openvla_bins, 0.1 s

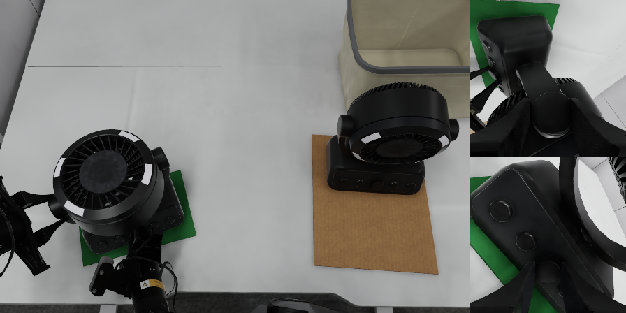R -197 164 829, -31 -53 79, 43 -82 -38, 26. L -317 95 712, 38 -21 90, -47 -89 0, 39. Camera 854, -2 -45 -89

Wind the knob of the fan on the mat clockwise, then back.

128 128 127 126 126 129 121 128 128 128 128 128 128 51
